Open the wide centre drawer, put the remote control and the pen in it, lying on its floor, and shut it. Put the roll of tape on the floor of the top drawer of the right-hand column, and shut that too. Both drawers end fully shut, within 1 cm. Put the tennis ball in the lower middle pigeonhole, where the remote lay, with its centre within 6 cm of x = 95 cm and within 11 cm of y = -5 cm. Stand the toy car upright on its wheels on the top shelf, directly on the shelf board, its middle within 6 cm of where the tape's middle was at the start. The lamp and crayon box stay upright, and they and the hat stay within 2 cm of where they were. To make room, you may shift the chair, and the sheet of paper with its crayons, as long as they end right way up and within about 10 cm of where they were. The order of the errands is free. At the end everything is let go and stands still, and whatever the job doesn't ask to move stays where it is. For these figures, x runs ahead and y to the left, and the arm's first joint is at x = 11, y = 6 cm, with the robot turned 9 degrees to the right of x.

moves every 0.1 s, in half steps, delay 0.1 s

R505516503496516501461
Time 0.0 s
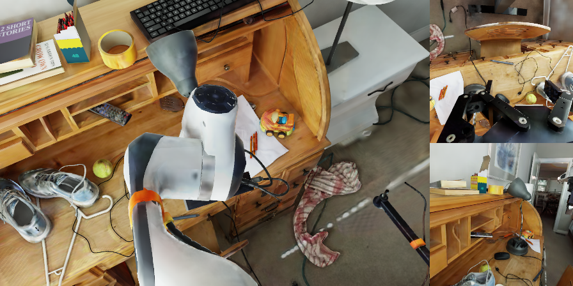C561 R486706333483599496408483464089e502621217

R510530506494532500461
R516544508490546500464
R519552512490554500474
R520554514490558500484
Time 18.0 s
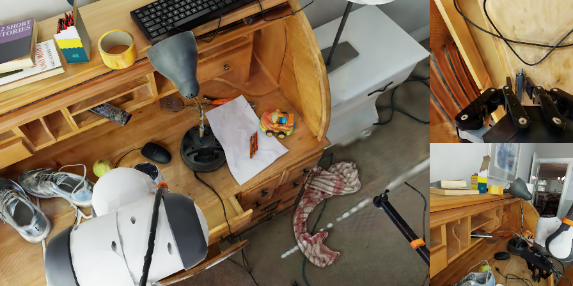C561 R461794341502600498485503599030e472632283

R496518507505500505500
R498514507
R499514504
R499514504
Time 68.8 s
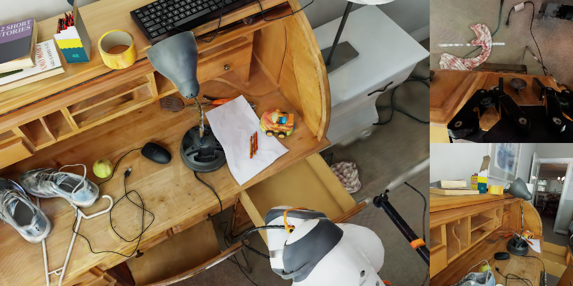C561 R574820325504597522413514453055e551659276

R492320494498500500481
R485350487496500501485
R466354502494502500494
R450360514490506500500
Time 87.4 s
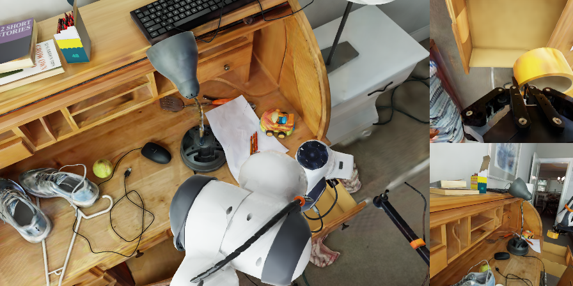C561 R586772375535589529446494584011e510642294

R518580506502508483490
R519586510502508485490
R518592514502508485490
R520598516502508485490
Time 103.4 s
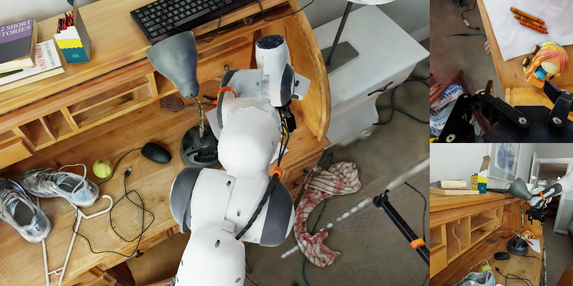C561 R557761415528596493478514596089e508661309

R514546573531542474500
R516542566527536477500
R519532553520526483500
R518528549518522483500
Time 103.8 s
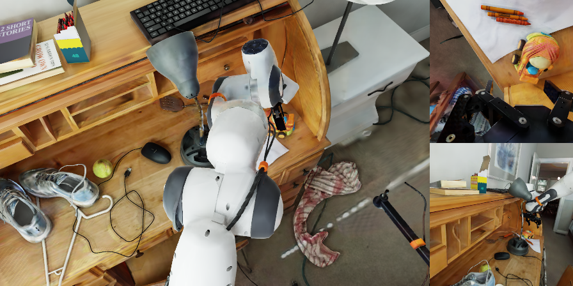C561 R556765420534594496494506600089e504665312

R520524547519520485500
R517524545519518485500
R515526544519518485500
R513526544517518485500
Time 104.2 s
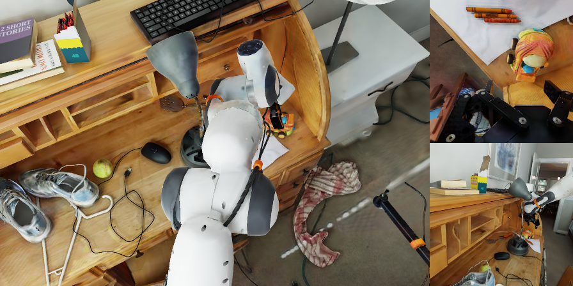C561 R556767423538592498503501600089e503669314

R513526544517518485500
R512524540515514486500
R514520533512510489500
R514518530510506489500
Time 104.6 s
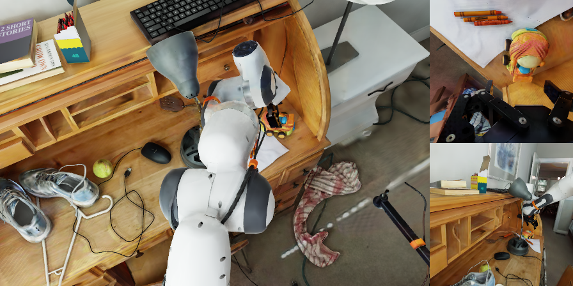C561 R556769425541591498509498600089e502671315

R515514527510504491500
R515514525508504492500
R514514523508504492500
R512514522509502494500
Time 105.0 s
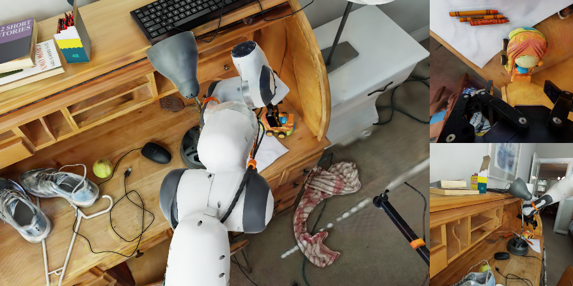C561 R557769427543591499510496599089e502674315

R508512517505502497500
R504506509
R501500504
R500496500
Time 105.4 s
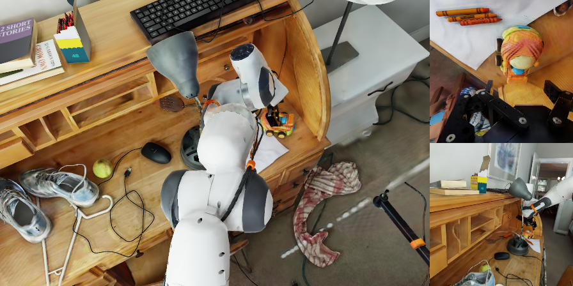C561 R558771429544590501511493599089e502676316

R500496498
R499496496
R499498494
R499500494
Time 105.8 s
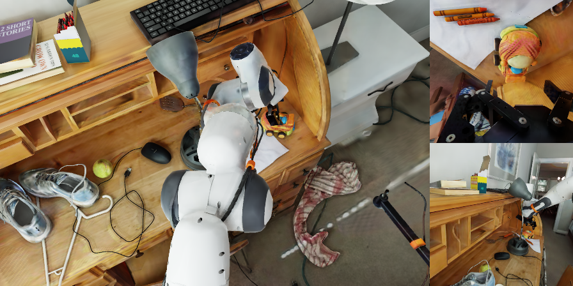C561 R558771429544590501511493599089e502676316

R499500494
R499500494
R499500494
R499500494
R499500494
R499500494
R499500494
R499500494
R499500494
R497498497
R497498497
R497498497
R498498499
R507522504498488500500
R515542511494480501500
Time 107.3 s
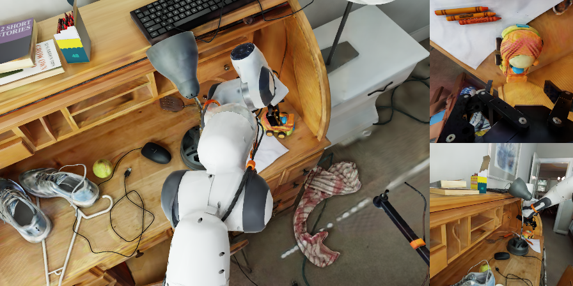C561 R558771429544590501511494599089e502677316

R520556516494476501500
R519548520498480500500
R521548526501486498500
R520544530503490497500
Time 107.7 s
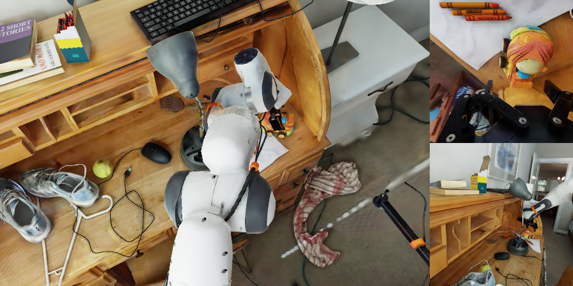C561 R560776427543590499504499600089e503678317

R518542533505492497500
R518540533505492497500
R518536533508492498500
R516532533508492498500
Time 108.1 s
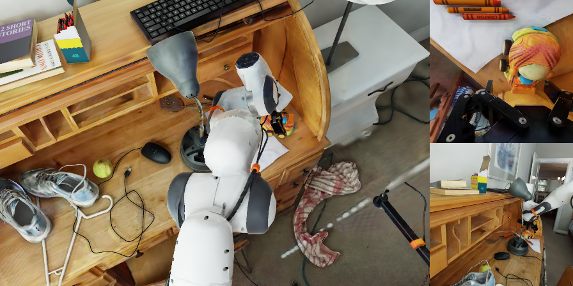C561 R561780427543590499503500600089e504682317

R516528531508492498500
R516528531506494499500
R515532529505494497500
R513530528505494497500
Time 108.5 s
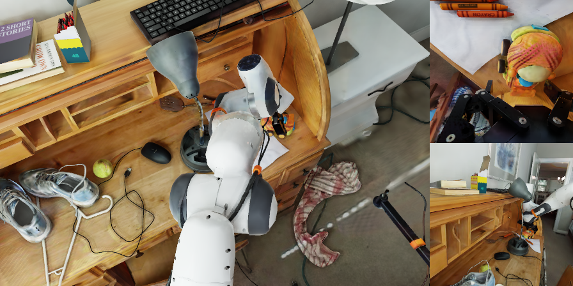C561 R562782428543590500502499600089e505684318

R510528524505494497500
R508524523504494499500
R507522521504494499500
R507520519504494499500
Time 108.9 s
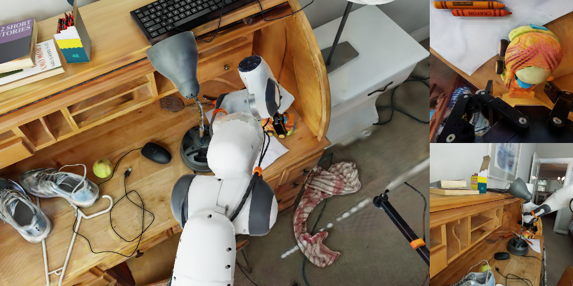C561 R563783428543590500502498600089e506686318

R507520519504494499500
R507518519504496499500
R504510517503496497460
R503502514503498497460
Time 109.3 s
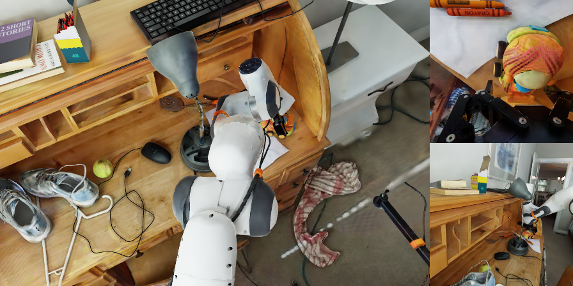C561 R563786429543590501501498600087e506688318

R502494510503498497460
R501490504501500498460
R501492498500500500460
R501492498500500500460
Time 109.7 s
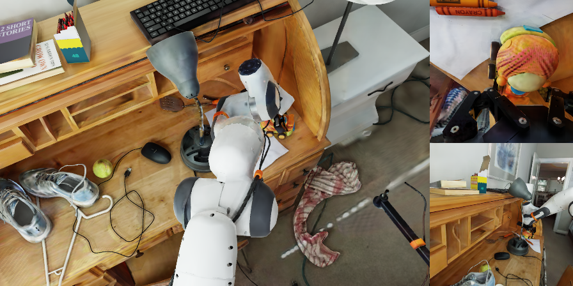C561 R564787431543590503500497600069e507690318

R501492498500500500460
R501492498
R500494498
R499494496
R499494496
R499494496
R499496496
R499498494
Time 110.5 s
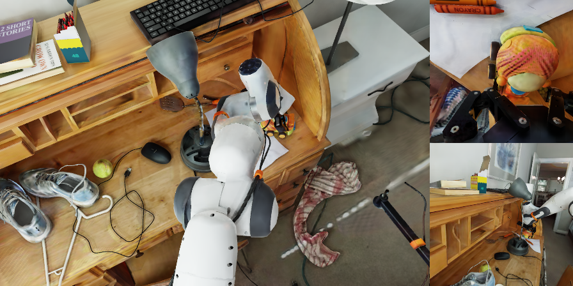C561 R564786432544590504499496600069e507690318

R499500494
R499502494
R499502494
R497500497
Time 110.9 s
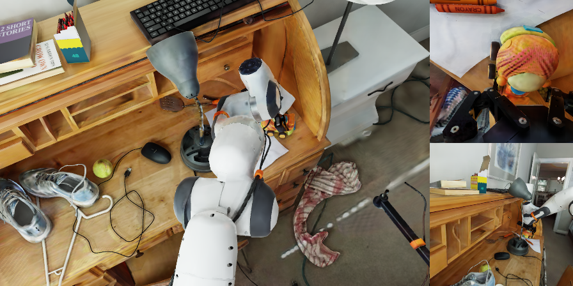C561 R564786431544590503500496600069e507690318

hold
hold
hold
hold
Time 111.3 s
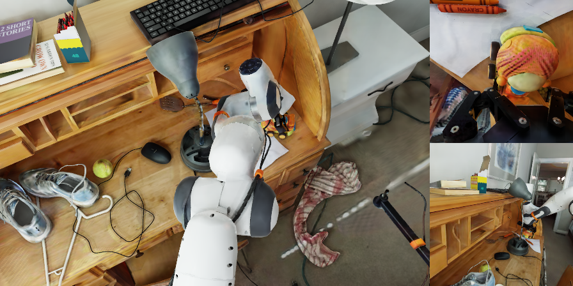C561 R564786431543590503500497600069e507688318

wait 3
R496454491
R493406479
R487364466498492499490
R480338451496486499490
R474346436494470500490
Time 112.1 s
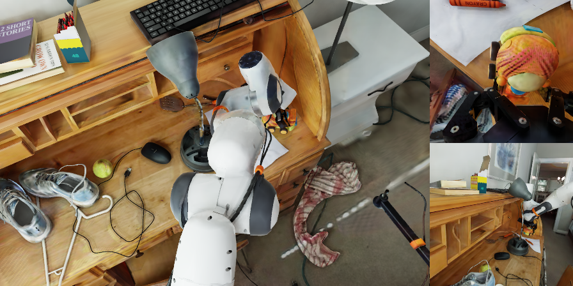C561 R563771430544589505496496600069e505676315

R470364427492458500490
R468386419490450500490
R467400417490448500490
R470404419490446500490
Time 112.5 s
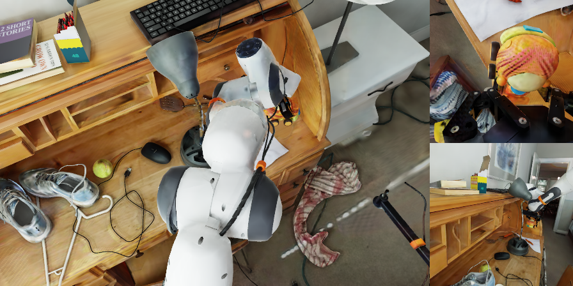C561 R559751423544589511473501596069e503655306

R473402422492444502490
R478398427492444502490
R480394429492444500490
R482390434494444500490
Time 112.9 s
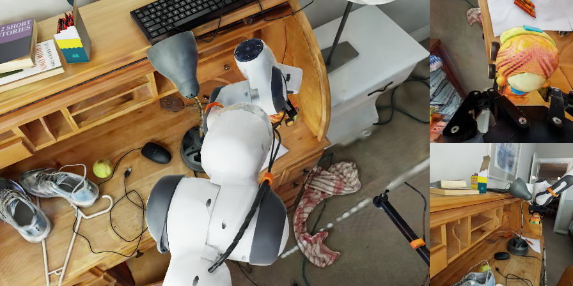C561 R554737414539590519447505584069e502639293

R479390439496444499490
R477386448498446499490
R474384455498446500490
R470378464500446500490
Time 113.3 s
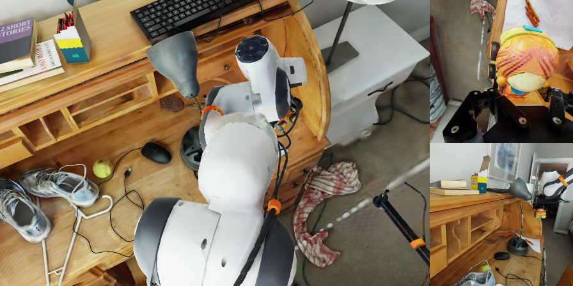C561 R549721407534590527424510565069e501628279

R469374473502446500490
R466368480504446499490
R464364486506446499490
R459360494506448499490
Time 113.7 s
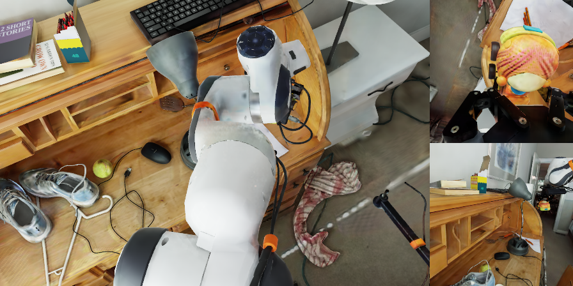C561 R543704404527589535410511543069e498623268

R456356498506448499490
R453354503506448499490
R453350510506448499490
R455346517508448500490
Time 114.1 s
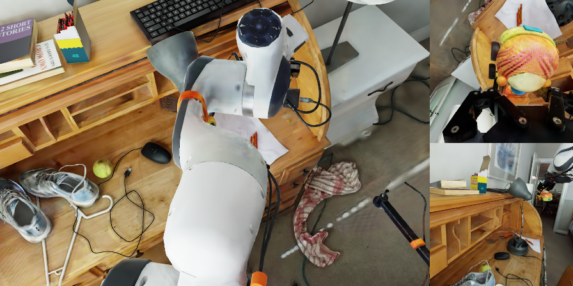C561 R533681403517587546402513512069e494619257

R454344522508446500490
R445344528508446500490
R438346532509446502490
R417358539507446504490
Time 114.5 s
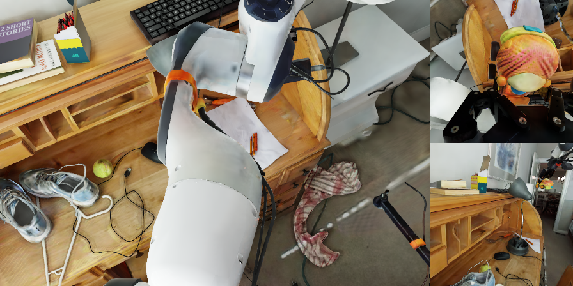C561 R525663403507585552402515488069e492618253

R402370545508448506490
R401400549506458509490
R406428554505466511490
R415450558503472512490
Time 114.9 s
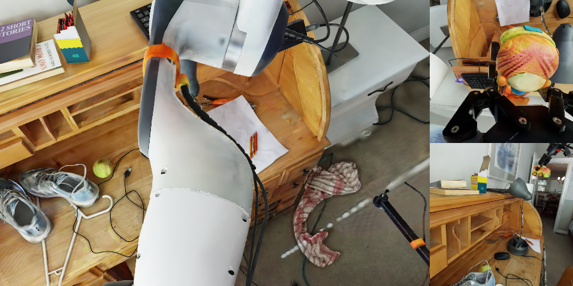C561 R510645405494583555408516465069e492618254

R441466554501480512490
R441474554501484512490
R435478553499486515490
R422480552499486515490
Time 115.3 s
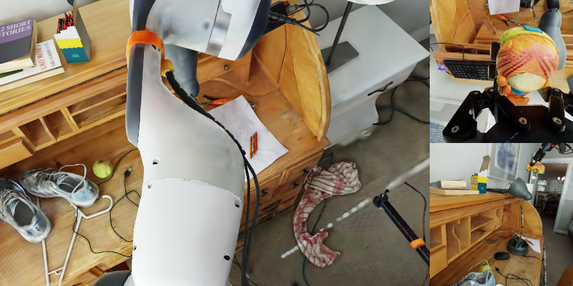C561 R496642409485582555412514455069e492619258

R435480547499488515490
R433482547499488515490
R432482550500490516490
R422484552500490516490
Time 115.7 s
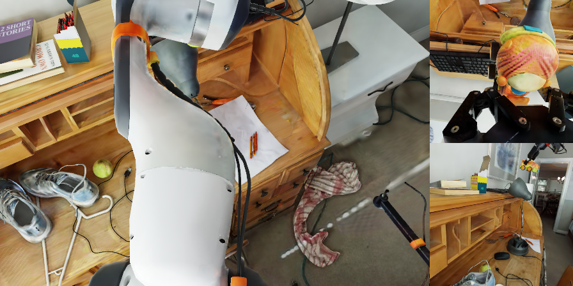C561 R485641412478582553415511449069e491620262

R435484547499492515490
R432488548498492515490
R430488550498492517490
R420490553497492519490
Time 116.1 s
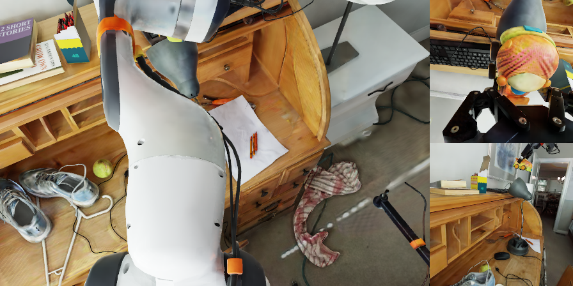C561 R473641416472581552418509443069e491622266

R436490549498496517490
R436502551496498516490
R437512553493498514490
R430522557493498512490
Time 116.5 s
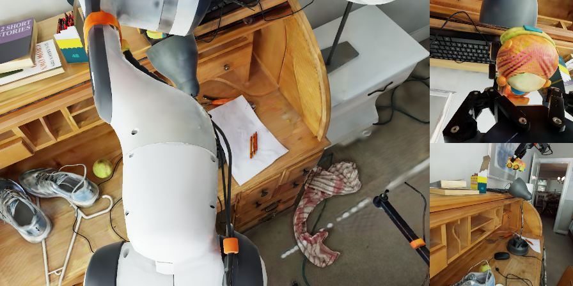C561 R463643419468581550421506439069e490623271

R446518555494500510490e487536571
R454532555492502508490
R461542557491506504490
R457554558490506502490
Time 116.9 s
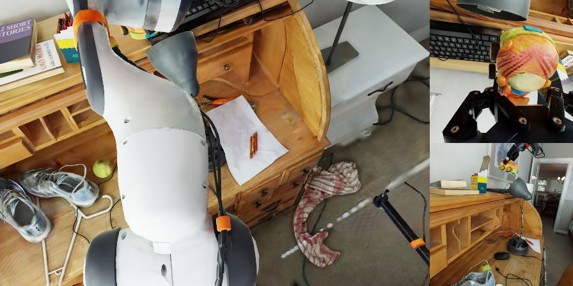C561 R451649423464581546423502436069e488627277

R466546554490506502490
R466550556492508502490
R469554557492508500490
R465562560491508498490
